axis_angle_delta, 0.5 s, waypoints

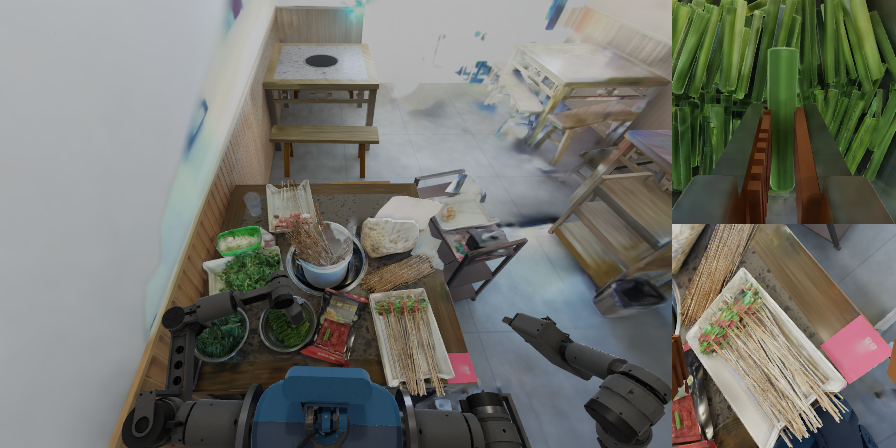R 219 -484 426, 56 3 -83, -51 -77 -37, 68. L 363 160 92, -1 -4 -100, -75 -66 3, 7. Camera -49 -9 1147, 64 1 -77, 4 -100 2

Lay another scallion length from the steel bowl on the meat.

right position: 0.0 0.0 0.0; rotation: 0.46 -0.68 0.58 0.1
left position: -4.5 -15.5 0.0; rotation: -0.18 0.09 0.98 26.4; gripper: 0.4
